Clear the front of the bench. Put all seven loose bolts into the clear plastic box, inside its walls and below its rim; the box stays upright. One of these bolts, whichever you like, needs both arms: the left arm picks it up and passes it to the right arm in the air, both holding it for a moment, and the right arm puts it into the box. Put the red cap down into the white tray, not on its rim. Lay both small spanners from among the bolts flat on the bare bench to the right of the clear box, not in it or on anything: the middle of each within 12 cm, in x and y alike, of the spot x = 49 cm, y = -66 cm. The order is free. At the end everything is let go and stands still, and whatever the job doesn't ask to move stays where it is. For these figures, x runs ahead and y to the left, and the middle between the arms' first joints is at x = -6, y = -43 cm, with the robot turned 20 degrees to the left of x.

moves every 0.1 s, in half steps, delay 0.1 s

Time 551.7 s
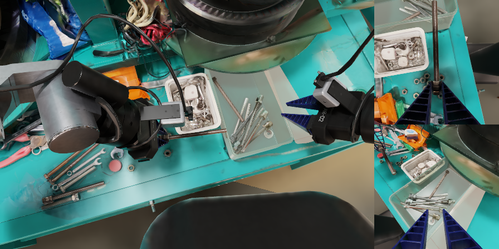C574 R544649302430566528537500593026e611629231 L486657290548588505510501401019e402568257

R364500461500446498500
R366498463498446498500
R381500467498452498500
R397504473500458498500
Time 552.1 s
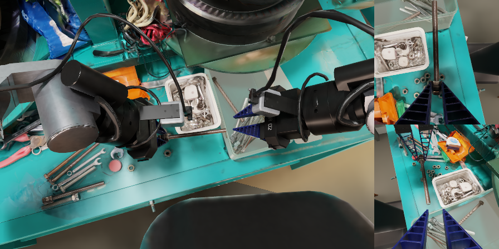C574 R520649295425567503504500600026e605630247 L486657290548588505510500401019e402568257

R428512484500476500500
R453518491500492500500
R466522495
R469522494
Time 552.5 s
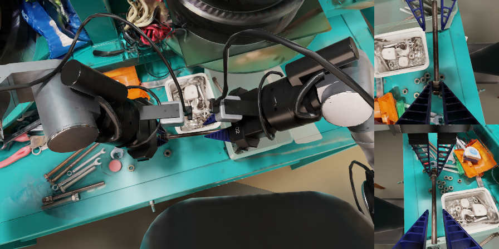C574 R506652292426567492489499599026e597631257 L486657290548588505510500401019e402568257

R482514496498500500474e498500502
R496504497498500500474e504496501
R502500502500500500487
R502500502500500500493
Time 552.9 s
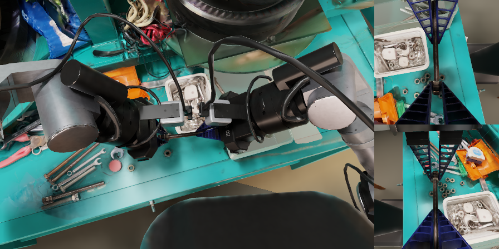C574 R503654292426567491488500599009e595631258 L486657290548588505510500401019e402568257

R502500502500502500493
R502500502500502500493
hold
hold
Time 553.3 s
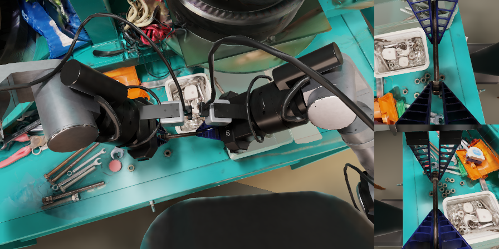C574 R503654292426567492489500599009e595631258 L486657290548588505510500401019e402568257

hold
hold
L500502498500500500514
L500502498500500500514
L500502498498500500512
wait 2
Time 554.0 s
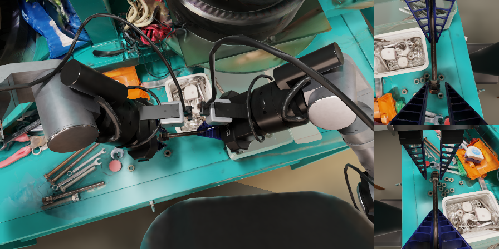C574 R503654292426567492489500599009e595632257 L486657290548588505511500401032e401568257

hold
hold
L486480498
L472460498
R520486503 L439474491502488502488
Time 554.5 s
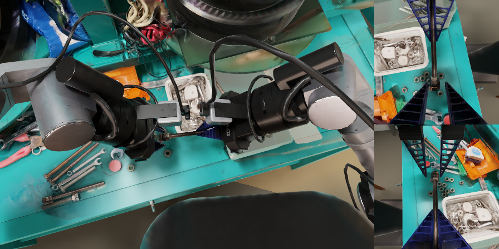C574 R503654292426567492489500599009e596631257 L484655290548588504510499401032e400567254

R540474506 L412496481499478504488
R556482516502524498493 L391524468495472507493
R560496519500548498493 L383538467495468509500
R563504513502554500493 L379542467495466507500
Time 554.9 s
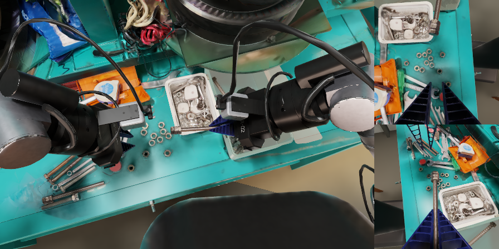C574 R513651294426568504507501600009e602630251 L461656286542590513530500405020e390566237

R565506515502556500493 L379538469495466507500
R568510516500556498493 L379536471495468507500
R568508516500554498493 L379534473497472506500
R566512517502556498493 L376532476497470506500
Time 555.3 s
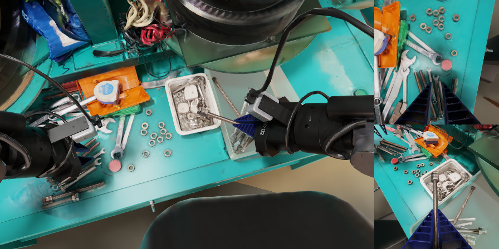C574 R527653299435568534547501588009e609632234 L436664280534592520550500413020e384567220

R562516519502556498493 L374532476495466507500
R539534522500552500493 L402544482497472506500
R524550530500552500493 L429556486497480504500
R500560530498540502493 L463556489498490502500
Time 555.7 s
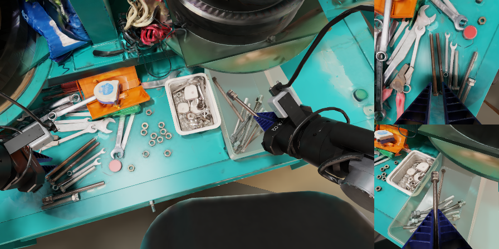C574 R538660305456568558579499561009e605638224 L416672277526594524566501425020e383567211

R485558532500528500493 L485548494
R481552536500524500493 L497526495
R480546540500524502493 L498510498
R483538536498520502493 L500502500
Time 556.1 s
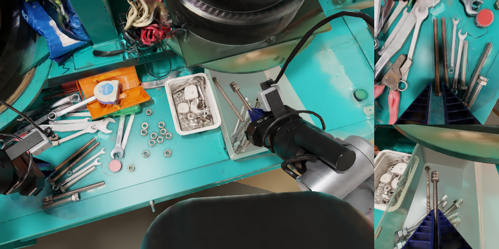C574 R536670312467568566589499545009e596645223 L414678276526594524567501425020e383568214

R486532530498516502493
R492516517500510500514
R493506503500502500514
R498500500500500500511
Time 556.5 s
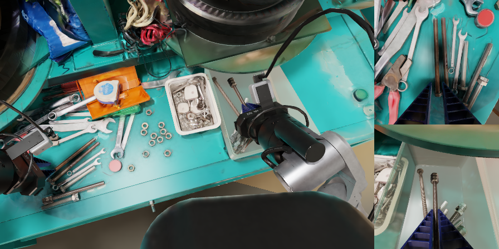C574 R535675317474568568593500536015e588649225 L414678276526594524567501425020e383568214

hold
hold
hold
hold
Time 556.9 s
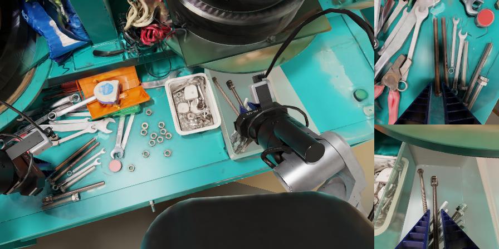C574 R534675317474568568593500536021e588649225 L414678276526594524567501426020e383568213

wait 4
Le498504498
Le497512490
Le493524481
L499498504e488544470
L503498505e485566462
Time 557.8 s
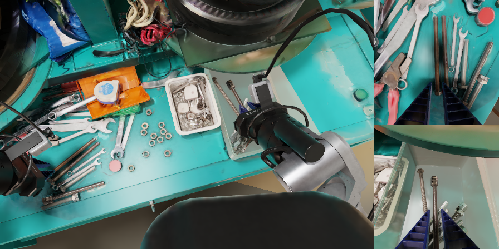C574 R534675317474568568593500536021e588649225 L414678276525594524567501426020e382570212

L508502501e486586458
L516504504e487600460
L522506505e493604467
L521504507e499596478
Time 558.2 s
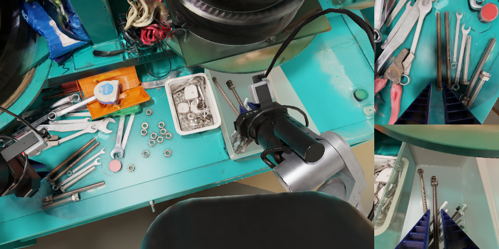C574 R534675317474568568593500536021e588649225 L412678275524594524568501427020e381583203

L517502506e504580486
L515502506e507576491
L517502508e511578495
L519502509e514578500
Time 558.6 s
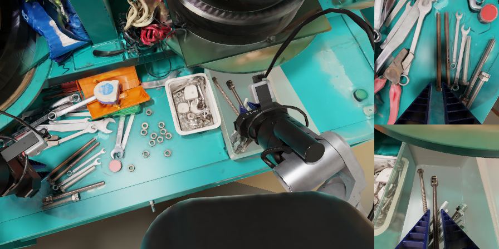C574 R534675317474568568593500536021e588649225 L412678275524594524568501427020e382598198

L521502509500506498500e517578506
L513504506e524584503
L510502503e524574503
L506502503
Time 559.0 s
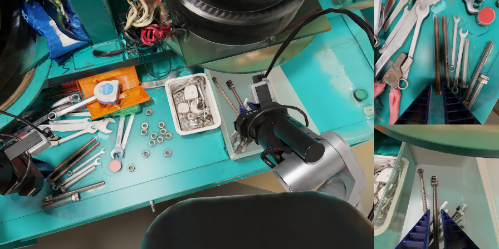C574 R534675317474568568593500536021e588649225 L414678276525594524567501426020e384608198

L504502501
L503502496
hold
hold
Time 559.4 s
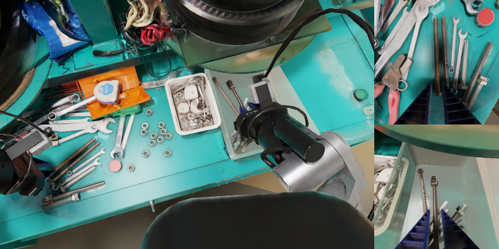C574 R534675317474568568593500536021e588649225 L414678276525594523567500426020e386612198

hold
hold
hold
hold
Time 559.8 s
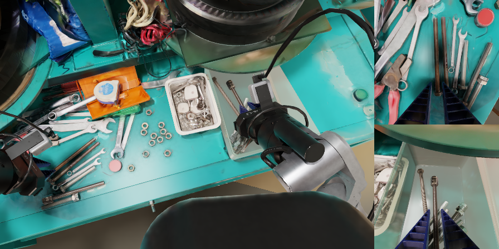C574 R534675317474568568593500536021e589649225 L414678276525594523567501425020e386613198

hold
R495476481502488500500 L498512500
R491452460502476500500 L494522499498498500500
R516424456502466500500 L496526497
R536410459502460500500 L498526500
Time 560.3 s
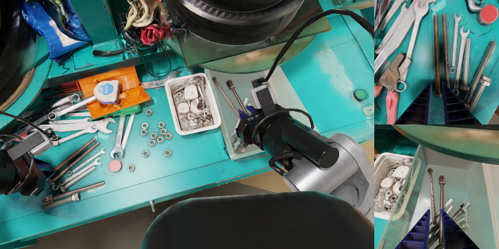C574 R533667309461568562585502552021e596644225 L413681276525594523567500426020e387615198

R554414477506468499500 L500520498
R556428490506474499500 L500514498
R536462499502488498500 L500508500500498500480
R519490507 L500504498500498500480
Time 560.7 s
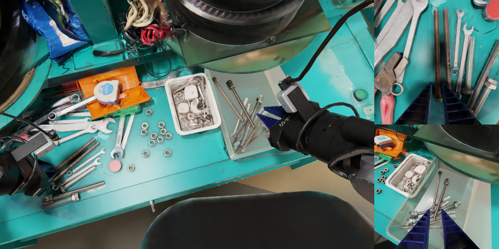C574 R541653306450567555574500568021e609635225 L414684276525594523567500426008e387616198

L500502498500500500492
L500502498498500500492
L500502498498500500492
hold
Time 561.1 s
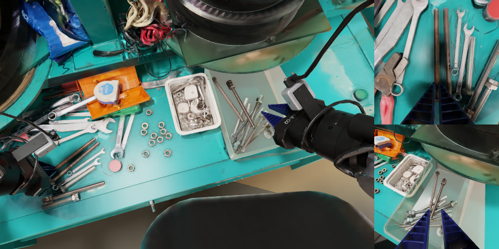C574 R541653306450567555574500567021e610634225 L414684276525594523567500426008e387616198

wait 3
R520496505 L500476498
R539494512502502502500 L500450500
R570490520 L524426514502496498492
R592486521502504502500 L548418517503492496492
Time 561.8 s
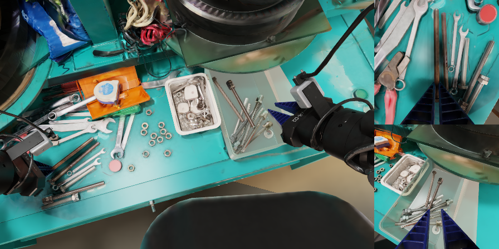C574 R547652307449566555574500568021e611632222 L415678276525594522568498427006e386614200

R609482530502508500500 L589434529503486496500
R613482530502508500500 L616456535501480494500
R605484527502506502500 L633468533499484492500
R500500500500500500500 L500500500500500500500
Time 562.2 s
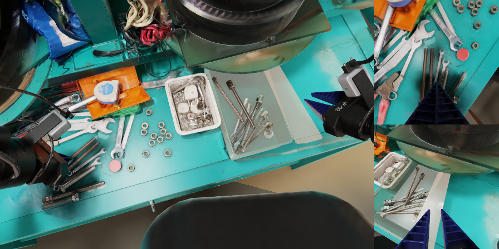C574 R567648312450565558575499566021e614628217 L433667281526593524578494438000e384612209

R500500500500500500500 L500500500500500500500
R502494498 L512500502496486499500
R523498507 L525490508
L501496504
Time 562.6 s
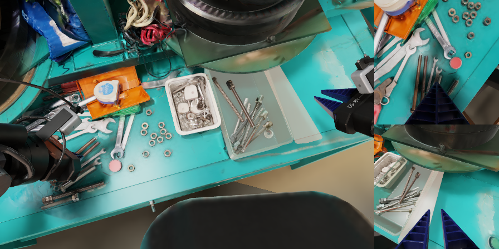C574 R570648313451565558576499565021e615627217 L436667281526593524580493440000e384611214

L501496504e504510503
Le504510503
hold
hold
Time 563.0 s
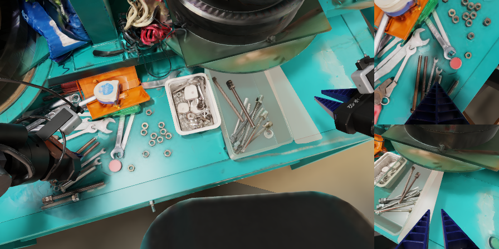C574 R570648313451565558576499565021e615627217 L437667281527593524580493440000e384612213

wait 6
L477500495502506502517
L455500490501512504517
L418506480503516507512
L394510477505522507500
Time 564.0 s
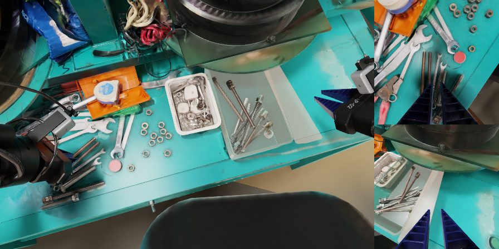C574 R570648313451565558576499565021e615627217 L428666280526593524573497432016e384611208

L408534479501514506500
L435554485501506504500
L469554490
L489548492
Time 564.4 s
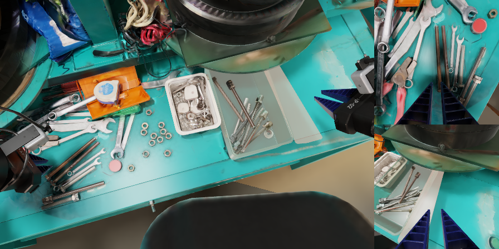C574 R570648313451565558576499565021e615627217 L414673277525594524567502426016e385611199

L499526496
L501510496
hold
hold
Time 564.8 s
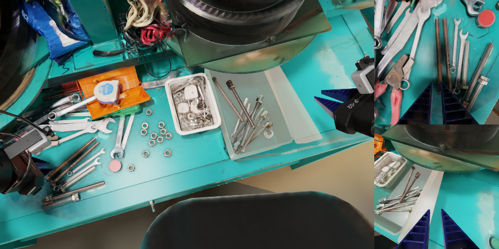C574 R570648313451565558576499565021e615627217 L414678277525594524567501426016e386613198

L500504498
L500508498
L501508496498498498500
L501508496
L503508496
L503508496498498500500
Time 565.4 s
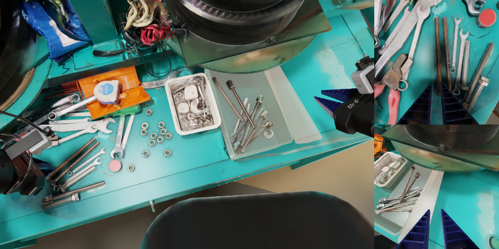C574 R570648313451565558576499565021e615627217 L414679276525594524568500426016e386613198

L500508498
L502508498
L502508498500498500500
L502506498
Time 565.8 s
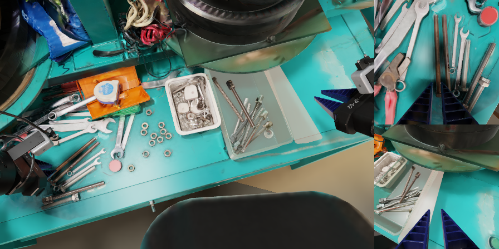C574 R570648313451565558576499565021e615627217 L414681276525594524569500427016e386614198

L502504498498498500500
L502506498
L500506500
L498508500
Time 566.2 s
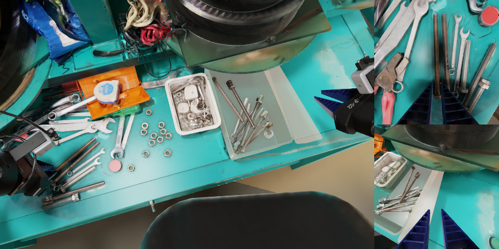C574 R570648313451565558576499565021e615627217 L415682276525594523569499428016e387614198

L500508500
L500508500
L500506500
L500504500
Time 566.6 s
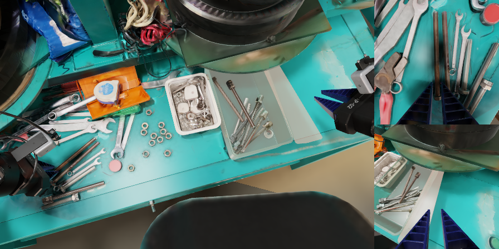C574 R570648313451565558576499565021e615627217 L415683276525594523569499428016e387615198

L500504502
L500506502
L500508500
L500506500
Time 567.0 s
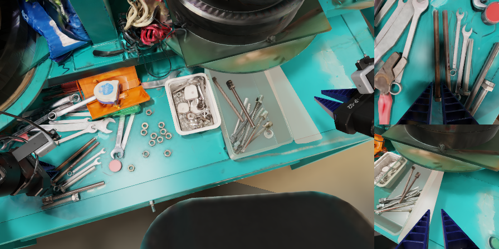C574 R570648313451565558576499565021e615627217 L415684276525594523569499428016e387615198

L500506500
L500506500
L500506500
L500506500
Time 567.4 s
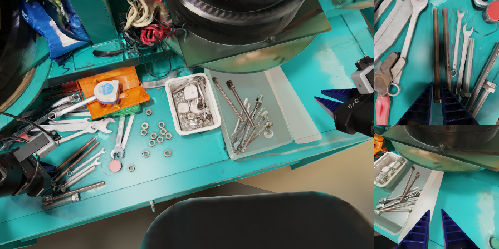C574 R570648313451565558576499565021e615627217 L415685276525594523569499428016e387616198

L500500500
hold
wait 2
L500498500500500500484
L500498500500500500484
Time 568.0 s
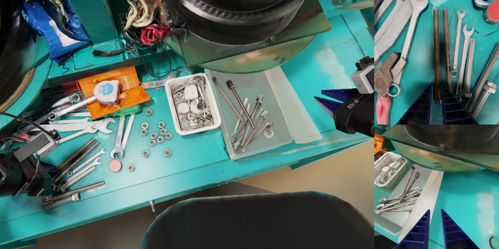C574 R570648313451565558576499565021e615627217 L414685276525594523569500428008e387616198

L500498500500500500492
L500498500500500500492
L500498500500500500492
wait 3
R523496505 L500476500
R547492511500504502500 L500450500
R556490516502506500500 L523430509500496498492
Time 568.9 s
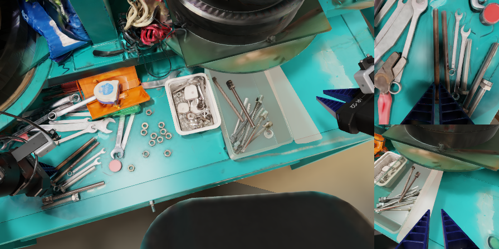C574 R574647314450565558576500565021e615627217 L415680276525594523569499428008e386614199

R551492513500504500500 L546420515501492496492
R529496506 L587436528501488494492
R512496504 L614460534499482492492
L629472532499482492492
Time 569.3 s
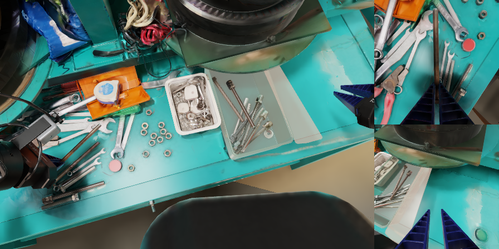C574 R581647315451565559577500564021e616626217 L431668280527593524578494437008e385612209

L628470534499482492492
L633472531499482490492
L635474529500482488492
L636478523500482488492
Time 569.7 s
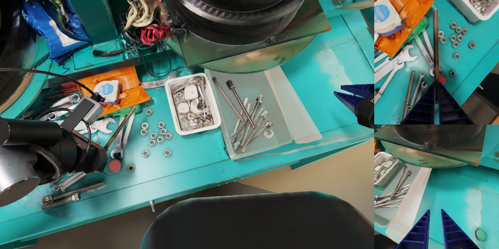C574 R581646315451565559577500564021e616625217 L457663286530592527587486452008e391617231

L634482521499482490492e568512619
L637486515499484492492e577502616
L636488513499482492492
L634492507497482490492
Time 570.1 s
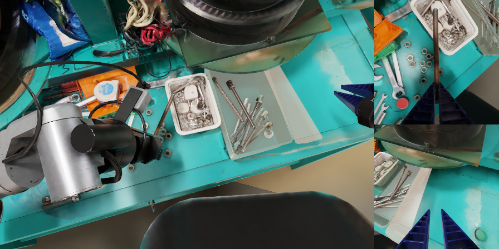C574 R581646315451565559577500564021e616625217 L481660289531590530592480465008e404620251

L635494505497482490492e608498580
L635496503497480492492e609486572
L633496505499480492492
L633498503499480492492
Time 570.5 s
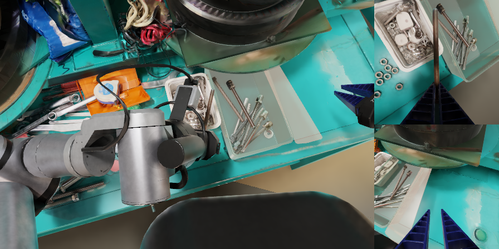C574 R581646315451565559577500564021e616625217 L510659290534588533594471481008e428621267

L633500503497480492492
L619514517497482492492e598472524
L604530533499484494492e576468517
L557544554502492500492
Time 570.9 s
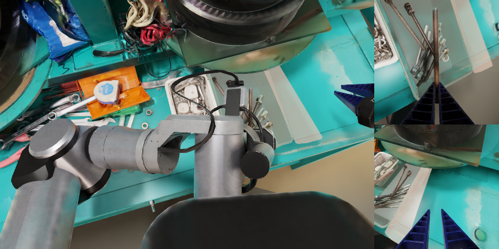C574 R581646315451565559577500564021e616625217 L538661293535586537593464497008e450620272

L523554564
L500548571
L495538564e493486507
L493532564e495482509
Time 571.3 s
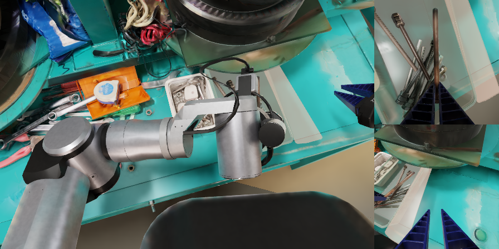C574 R581646315451565559577500564021e616625217 L541669304535586537593464497008e454619272

L490528569
L492526557
L495520548
L501508524500498500514
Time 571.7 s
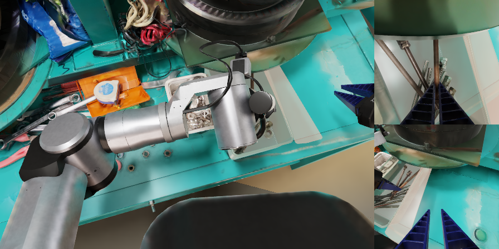C574 R581646315451565559577500564021e616625217 L540676317534586537593465497008e453617273

L501500510500498500511
L504498501500500500508
hold
hold
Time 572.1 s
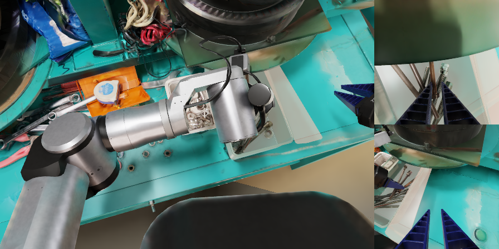C574 R581646315451565559577500564021e616625217 L540676318534586537593464498018e454617273

hold
hold
hold
hold
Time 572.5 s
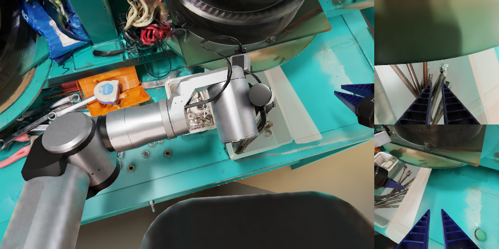C574 R581646315451565559577500564021e616625217 L540676318534586537593464498018e454616274

hold
L499474492
L501448482
L490418458502502498500
L473406436
L430434438503514505500
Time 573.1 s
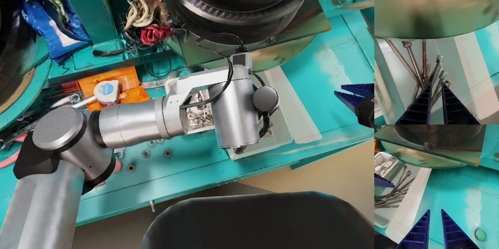C574 R581646315451565559577500564021e616625217 L537664312533587537594465498018e450613275

L392470446505524509500
L369498455503522510500
L371504456503524508500
L369508457503524510500
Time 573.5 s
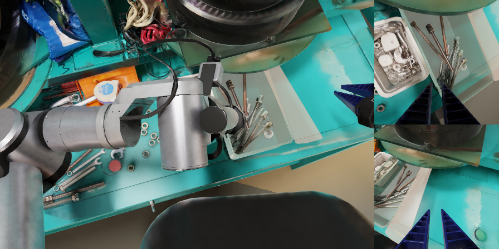C574 R581646315451565559577500564021e616625217 L512659300533588534594472481018e427610271

L371508458503522510500
L372508460505522509500
L368508459503520510500
L367510457503520510500
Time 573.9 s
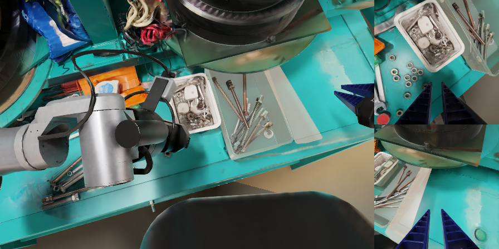C574 R581646315451565559577500564021e616625217 L484660292531590530591481465018e402605256

L368510459503520510500
L369516457503520510500e417436373
L368516461503520510500e436414368
L367520457502520512500
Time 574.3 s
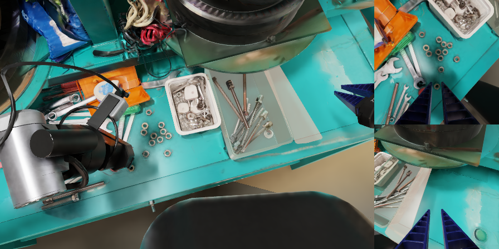C574 R581646315451565559577500564021e616625217 L460662285530591528586487451018e386592236

L364520461502522512500
L365524457500522514500
L360526462502518514500
L386542464501514510500
